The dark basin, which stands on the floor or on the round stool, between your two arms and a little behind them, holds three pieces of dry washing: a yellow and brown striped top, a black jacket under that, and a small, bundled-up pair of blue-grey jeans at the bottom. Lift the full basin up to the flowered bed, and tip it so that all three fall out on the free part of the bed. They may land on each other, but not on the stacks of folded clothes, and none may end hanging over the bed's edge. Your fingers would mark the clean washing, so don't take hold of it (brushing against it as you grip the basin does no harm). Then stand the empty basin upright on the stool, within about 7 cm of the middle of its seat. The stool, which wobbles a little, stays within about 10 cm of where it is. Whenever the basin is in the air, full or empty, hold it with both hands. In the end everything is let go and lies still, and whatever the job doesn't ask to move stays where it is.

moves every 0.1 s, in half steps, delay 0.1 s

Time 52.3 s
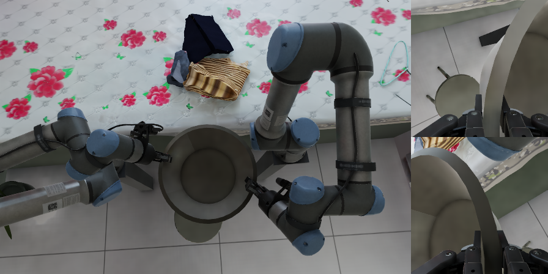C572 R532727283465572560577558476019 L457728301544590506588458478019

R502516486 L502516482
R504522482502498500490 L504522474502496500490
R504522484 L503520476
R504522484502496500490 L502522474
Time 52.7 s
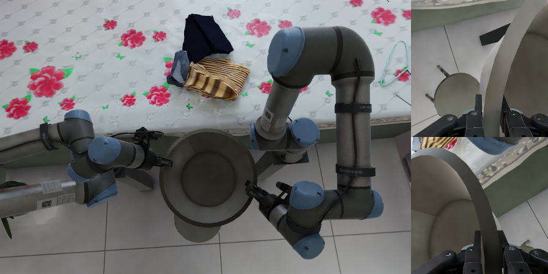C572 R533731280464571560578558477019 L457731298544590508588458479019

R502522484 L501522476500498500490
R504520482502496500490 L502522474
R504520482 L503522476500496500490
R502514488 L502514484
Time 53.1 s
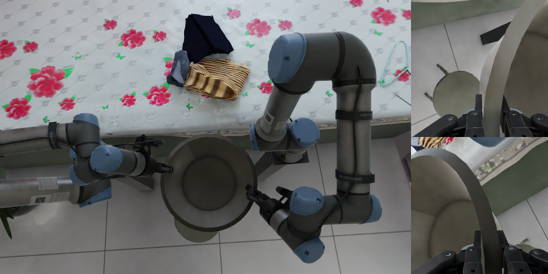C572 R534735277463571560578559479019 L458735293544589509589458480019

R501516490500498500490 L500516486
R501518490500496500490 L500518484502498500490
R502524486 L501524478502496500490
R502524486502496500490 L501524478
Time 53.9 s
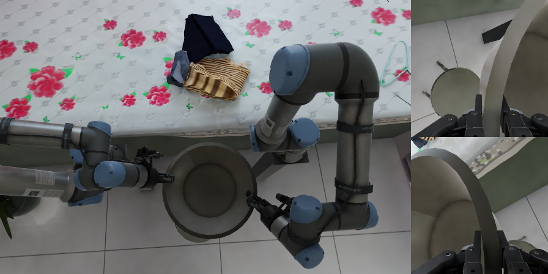C572 R535742273461570560579559482019 L458743286543589511589459483019

R501516492 L500516486
R501516492502496500490 L502516486500498500490
R501518492 L500520486
R499526490 L499526480500496500490
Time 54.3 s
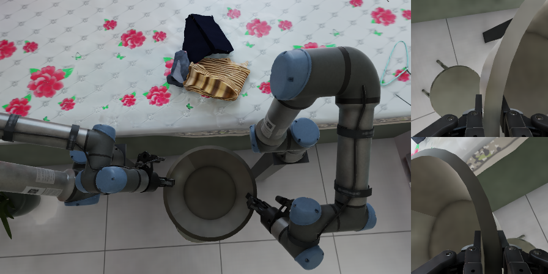C572 R535746271460570559579559483019 L458746283543589511590459484019

R499526490500496502490 L498526482
R501526490 L499526480502496500490
R501526490500496500490 L500526482
R499526490500496500490 L499528480500496500490
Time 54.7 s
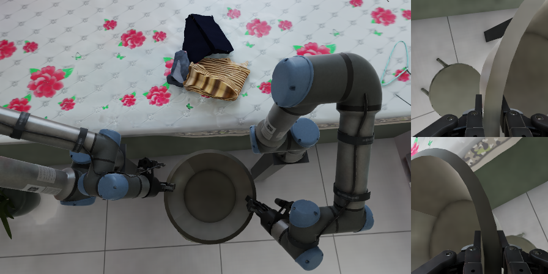C572 R535750269459570558579559485019 L458751279543589513590459486019

R501526490 L498528482500496500490
R501516494 L500518486
R499518494502498500490 L499518490
R499522496 L498520488500496500490
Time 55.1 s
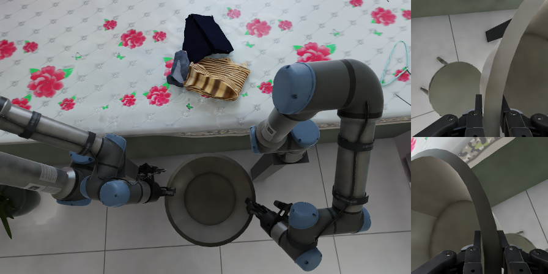C572 R535754267458570557579559486019 L458755276543589514590459488019

R497528494502496500490 L496528483
R499528494 L498528484
R499528492500494500490 L498528484500496500490
R499528494 L498528484
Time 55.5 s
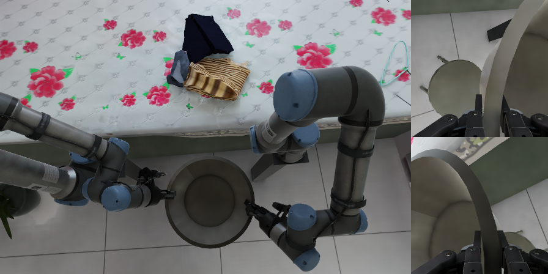C572 R535759266457570557580559488019 L458760273543589515590459490019

R497528494 L496528483
R499528492500496500490 L498528486500496500490
R499518496 L497518490
R498518498 L497518492
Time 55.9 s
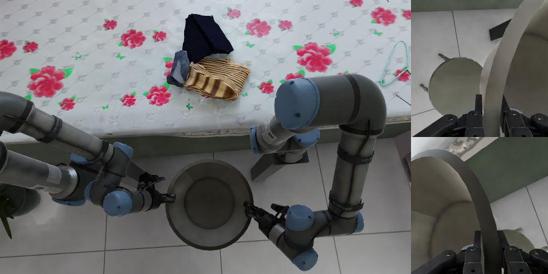C572 R535764265455570556580559490019 L457765270542589515591459492019

R497522495500498500490 L497522490
R497530495500496500490 L496530487500496500490
R496530497 L496530487
R494528497502496500490 L494528487
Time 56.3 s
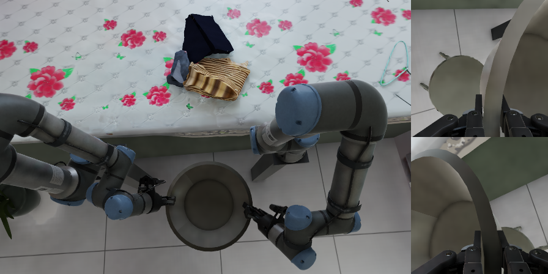C572 R534768264454570555580559491019 L457769268542589516591459493019

R495528495 L496530487502496500490
R494528497502496500490 L494530485
R496530497500496500490 L496530485
R498520498 L497518492
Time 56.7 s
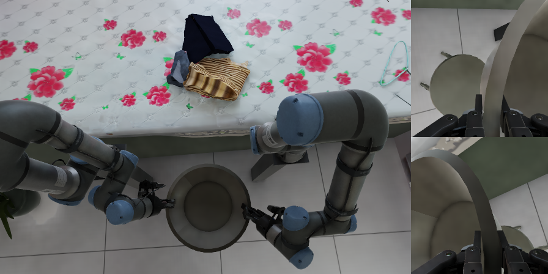C572 R533774263453570554580559493019 L456774266541589518591459495019

R496520497 L497518492500498500490
R496522499500496500490 L495522491500496500490
R494530499 L493530489
R494530499 L493530491500496500490
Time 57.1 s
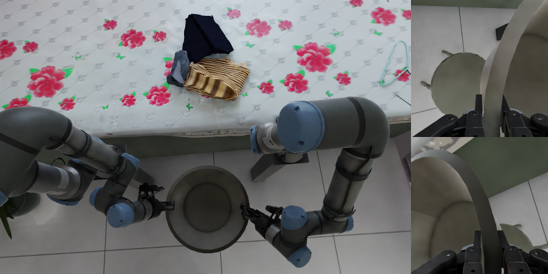C572 R532778263452570553580559494019 L455778264541589518591459496018

R494530497500496500490 L493530489
R494530499 L493532489500496500490
R494530499 L493532489
R492530499502498498490 L493530489500496500490
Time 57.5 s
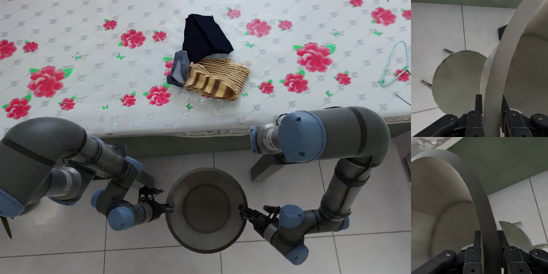C572 R531783262451570552580560496019 L454784262541589519591459498018

R494520499 L495520493
R496520501502496500490 L495520493
R494524499 L495522493500498498490
R492532501500496500490 L493530493
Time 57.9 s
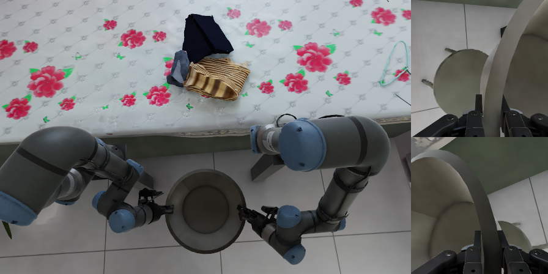C572 R530788262450570552580559498019 L453788261540589520591459500018

R492530499 L491532493500496500490
R492530501500496500490 L493532493
R492530501 L491532491500496500490
R492530501500496500490 L491530491
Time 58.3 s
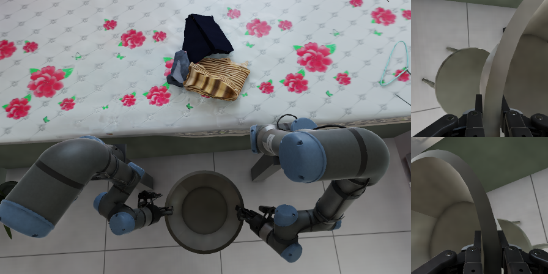C572 R529793262449570551581559499019 L451794260540589520591459502018

R492530501 L491530491500496500490
R496520501 L495520495
R494522501500498500490 L495522495
R494524501 L495524495
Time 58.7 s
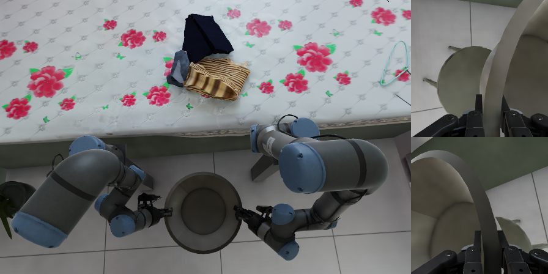C572 R527798262449570550581559500019 L450799258540589521591459503018

R492532501500496500490 L491532493500498500490
R492530501 L491530493
R490530501502496500490 L491532493500496500490
R492530501 L491532493
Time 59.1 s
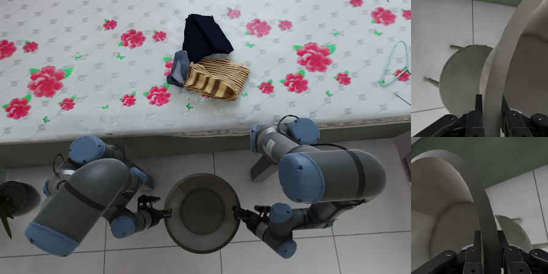C572 R526803262448570549580559501019 L449804257540589522591459504018

R492530501 L491532493500496500490
R492532501500498500490 L491532493
R494522501 L495522495
R494522499 L495522495
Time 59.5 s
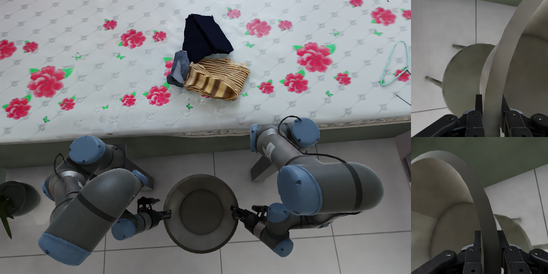C572 R524809262447569549580559503019 L447809256539589522591458506018

R494522501500498500490 L495524495500498500490
R492530501 L493532495
R492530501500496500490 L493530495500496500490
R490532501 L491532495
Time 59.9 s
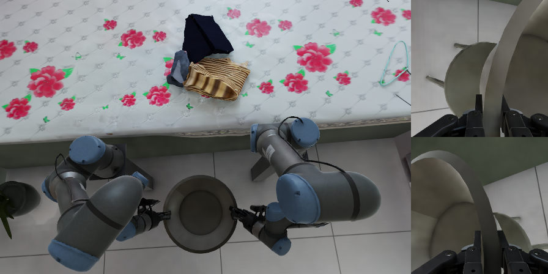C572 R523813263446569548580559504019 L446814255539589523591458507018

R490532499 L491532493
R492532499500498500490 L493532495500498500490
R492530501 L493532495
R494520501 L495520495
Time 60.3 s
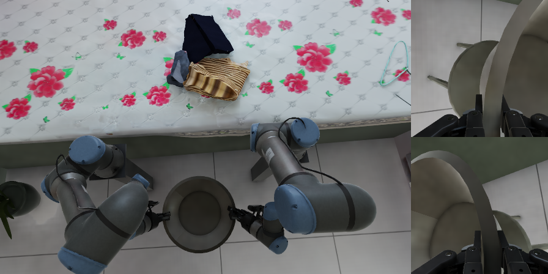C572 R522819263446569547580559505019 L445820254539589523591459508018

R494520499500498500490 L495522495
R494524499 L495524495500498500490
R494532499 L495532495
R494532499500498500490 L493532495
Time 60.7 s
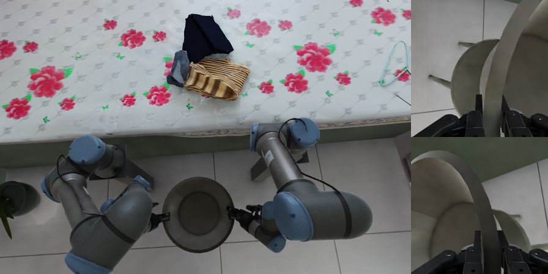C572 R521823263445569547580559506019 L444824253538589524591459509018

R494532497 L495532495
R492532499 L493534495500498500490
R492532499 L493534495
R492530499500498500490 L493532495
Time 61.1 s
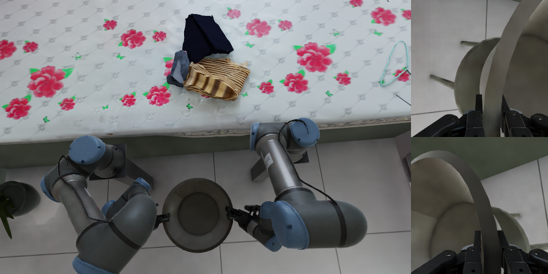C572 R519829262445570546580559506019 L442830253538589524590458510018

R496520499 L496520497
R498520500 L496520497
R498520498 L498520498
R498524498 L499524496500498500490
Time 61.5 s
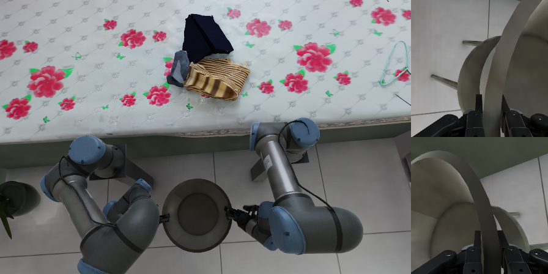C572 R519833262444570546580559507019 L442834252538589524590458510018

R498520498 L498522498
R498520498 L498520498
R498518498 L498518500
R498516498 L498516498
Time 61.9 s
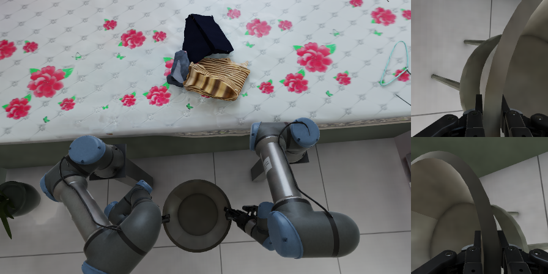C572 R518837262444569546580559507019 L441838252538589525590459511018

R498514498 L498514498
R498512498 L498514498
R498512498 L498512498
R500510498 L498512498
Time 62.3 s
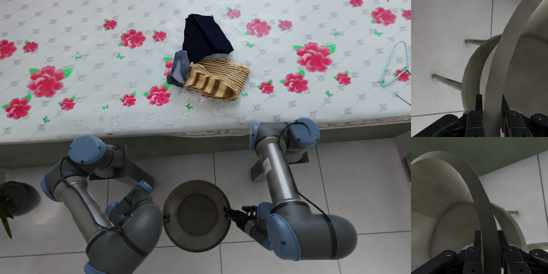C572 R518839262444570546580559507019 L441840251538589525590459511018

R498510498 L498510498
R500508498 L498508498
R500508498 L498508498
R500508500 L500508500
